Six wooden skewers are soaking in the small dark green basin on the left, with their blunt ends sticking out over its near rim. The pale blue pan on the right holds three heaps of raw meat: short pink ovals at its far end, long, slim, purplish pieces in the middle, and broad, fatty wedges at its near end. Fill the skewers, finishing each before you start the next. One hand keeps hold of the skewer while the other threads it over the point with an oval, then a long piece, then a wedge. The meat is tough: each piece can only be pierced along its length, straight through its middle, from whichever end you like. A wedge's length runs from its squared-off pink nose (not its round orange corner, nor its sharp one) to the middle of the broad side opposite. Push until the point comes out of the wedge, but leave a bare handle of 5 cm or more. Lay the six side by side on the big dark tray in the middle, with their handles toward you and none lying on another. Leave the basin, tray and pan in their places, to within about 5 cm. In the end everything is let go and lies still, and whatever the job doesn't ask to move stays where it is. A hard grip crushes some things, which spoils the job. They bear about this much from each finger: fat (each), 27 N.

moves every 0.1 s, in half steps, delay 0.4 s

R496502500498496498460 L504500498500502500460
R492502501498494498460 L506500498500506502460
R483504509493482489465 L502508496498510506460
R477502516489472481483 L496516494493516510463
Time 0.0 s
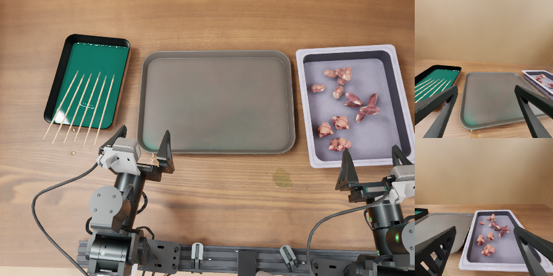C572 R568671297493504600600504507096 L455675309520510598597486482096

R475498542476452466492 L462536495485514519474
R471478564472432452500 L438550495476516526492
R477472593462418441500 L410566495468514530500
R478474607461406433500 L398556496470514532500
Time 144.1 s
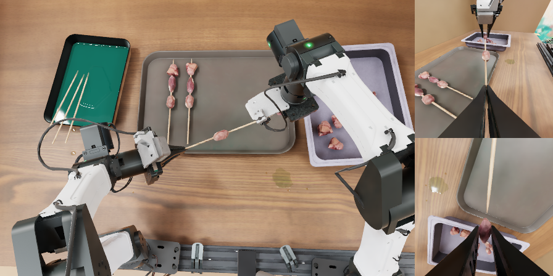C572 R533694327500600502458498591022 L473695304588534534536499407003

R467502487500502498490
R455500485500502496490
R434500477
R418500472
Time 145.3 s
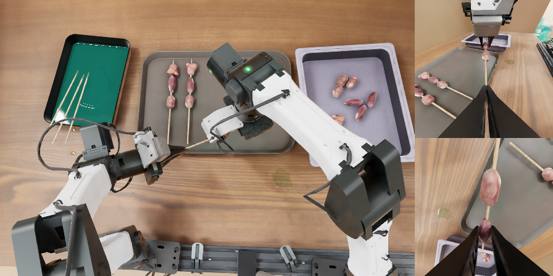C572 R510694317503600502456499590022 L473695304588533534536499407003

R492500499
R492500499
R494500500
R494500502
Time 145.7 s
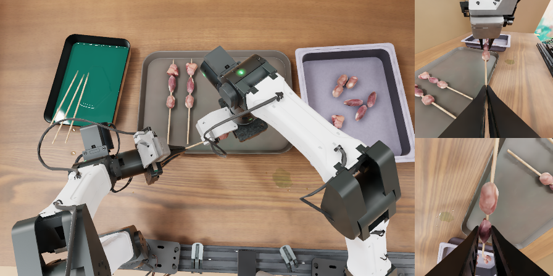C572 R507694316503600502457499590022 L473695304588533534536499407003

R496500502
R496500502
R496498502
R496498500
R496498500
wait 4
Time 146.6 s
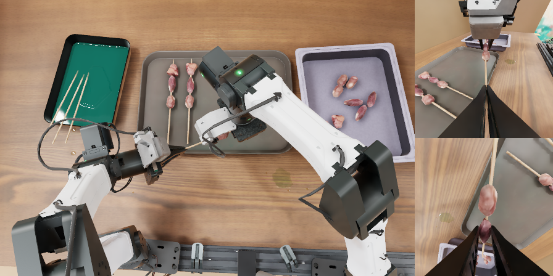C572 R507694317503600502457499590022 L473695304588534534536499407003

R498498500500498502522
R498498500500498502522
R498500498500498502514
hold
L500496498
L500496498
R504500500500498498506 L500496500
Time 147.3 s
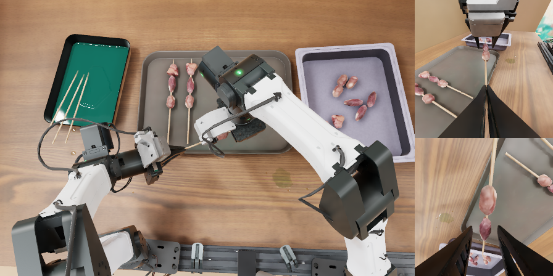C572 R506694316502600502457499590042 L473696304588535534536500407003

R504498500500498500506 L500496500
R510484503500502500500 L502496500
R516468505500504500500 L502496500
R541456511500534500500
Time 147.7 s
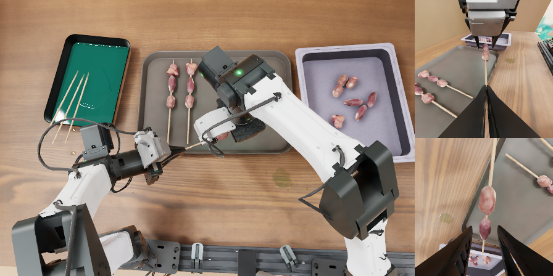C572 R506694316502600502457499590044 L473696304588535534536499407003

R565450521502564500500
R593464523504602498500
R606472526508630499500
R615484519506642498500
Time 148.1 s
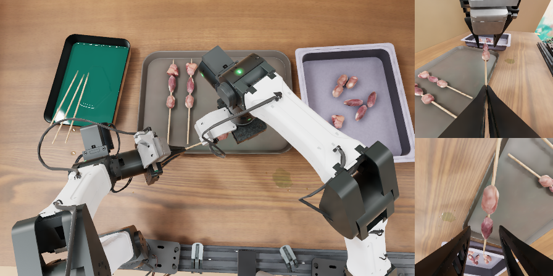C572 R507692315503600501457501590048 L473695304588534534536499407003

R619498515504646496500
R623504513500646496500
R625504512500646496500
R629504514500646496500
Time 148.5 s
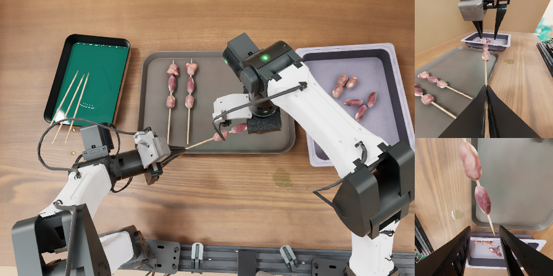C572 R519689318504600498501502600048 L473695304588534533536499407003

R629504512500644496500
R620508509500630496500
R610514506500616498500
R572522501502578498500
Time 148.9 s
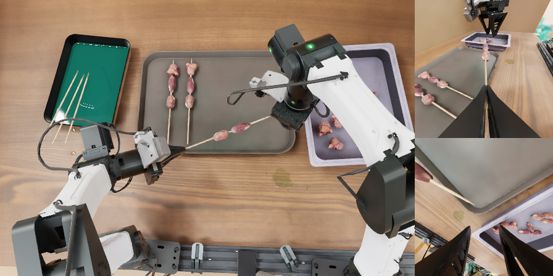C572 R538692321505600494567502575048 L473695304588534534536499407003

R542528497502544498500
R519520493502520498500
R510508495500512500500
R510500495500510500500
